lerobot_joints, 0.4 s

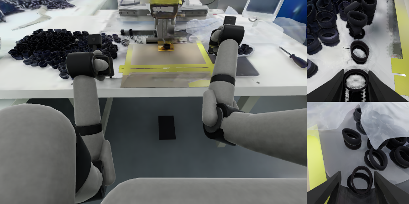R joints -25 -25 20 -93 -25 62 2, 723 -240 32, 78 -26 -57, -32 -95 1, 45. L joints -3 5 11 -135 8 82 1, 592 264 17, 81 9 -57, 11 -99 -1, 33. Torso joints 400. Base. Camera 66 60 368, 69 1 -72, 1 -100 0
{"right_j1.pos": -25.3, "right_j2.pos": -24.6, "right_j3.pos": 19.8, "right_j4.pos": -93.2, "right_j5.pos": -25.0, "right_j6.pos": 61.5, "right_j7.pos": 1.5, "right_grip.pos": 50, "left_j1.pos": -3.0, "left_j2.pos": 4.6, "left_j3.pos": 11.0, "left_j4.pos": -135.2, "left_j5.pos": 7.9, "left_j6.pos": 82.5, "left_j7.pos": 1.3, "left_grip.pos": 37, "t1.pos": 400.0, "forward.pos": 0.0, "left.pos": 0.0, "turn_left.pos": 0.0}

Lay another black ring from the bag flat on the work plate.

{"right_j1.pos": -25.3, "right_j2.pos": -24.6, "right_j3.pos": 20.2, "right_j4.pos": -93.0, "right_j5.pos": -25.0, "right_j6.pos": 61.5, "right_j7.pos": 1.2, "right_grip.pos": 36, "left_j1.pos": -2.9, "left_j2.pos": 4.7, "left_j3.pos": 11.1, "left_j4.pos": -135.3, "left_j5.pos": 8.0, "left_j6.pos": 82.5, "left_j7.pos": 1.3, "left_grip.pos": 33, "t1.pos": 400.0, "forward.pos": 0.0, "left.pos": 0.0, "turn_left.pos": 0.0}
